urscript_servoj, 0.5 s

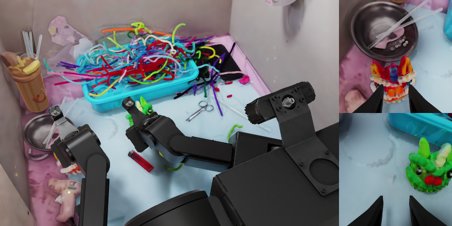R joints -28 -5 56 -80 -7 -38 63, 474 93 59, 67 15 -73, 30 -95 8, 33. L joints 16 -24 -20 105 18 37 -72, 474 274 107, 65 11 -75, 22 -97 5, 30. Camera -147 288 929, 57 -28 -77, -43 -90 0
servoj([-0.4947, -0.0880, 0.9855, -1.3952, -0.1249, -0.6633, 1.0972]) # right
rq_move(171) # right
servoj([0.2795, -0.4240, -0.3455, 1.8256, 0.3116, 0.6429, -1.2546]) # left
rq_move(178) # left

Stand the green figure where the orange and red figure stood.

servoj([-0.5492, -0.0835, 0.9289, -1.3829, -0.1670, -0.6723, 1.1258]) # right
rq_move(169) # right
servoj([0.3300, -0.3880, -0.4245, 1.7460, 0.1917, 0.7800, -1.3077]) # left
rq_move(176) # left
